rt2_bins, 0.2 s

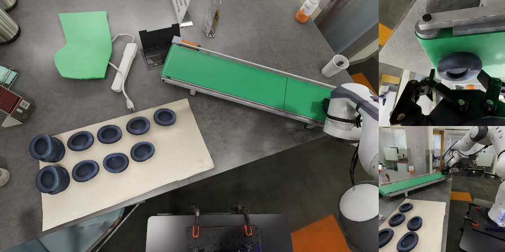R 639 -510 98, 60 -29 -75, 42 91 0, 88. Camera 291 202 818, 32 -9 -94, -1 -100 9

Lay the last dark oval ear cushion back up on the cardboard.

0 129 127 128 128 128 128 116
